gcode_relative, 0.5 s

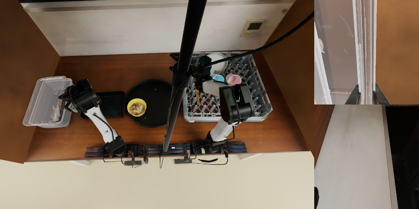R 419 -48 265, 54 84 -1, 2 0 100, 93. L 302 603 124, -7 100 -7, 1 7 100, 12. Camera -191 42 916, 47 0 -88, -3 -100 -2

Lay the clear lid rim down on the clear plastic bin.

T1 G91 G1 X0.0 Y0.0 Z0.0 A0.0 B0.0 C0.0 S93.8
T2 G91 G1 X-0.5 Y0.6 Z5.9 A0.3 B-0.6 C0.2 S27.3
